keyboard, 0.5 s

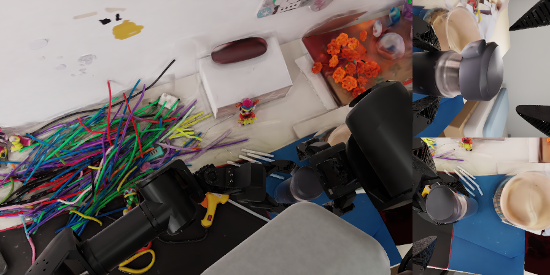R 219 736 101, -1 100 0, 40 0 -92, 92. L 232 854 101, 95 32 -5, -5 -1 -100, 67. Camera 1004, 0 97 26, 100 0 0

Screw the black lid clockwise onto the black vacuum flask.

R> f16 w2 e7 L> x41
